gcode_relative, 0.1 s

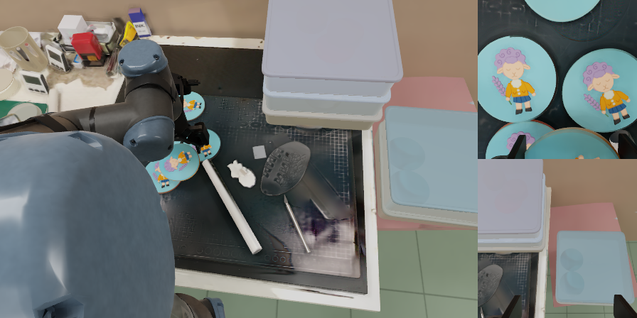R 376 -313 434, 49 0 -87, -1 -100 0, 87. L 436 228 51, 0 0 -100, 10 -99 0, 86. Camera 59 0 757, 46 11 -88, 12 -99 -6

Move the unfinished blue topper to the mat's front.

T2 G91 G1 X-21.1 Y1.2 Z-5.3 A0.0 B0.0 C0.7 S73.6
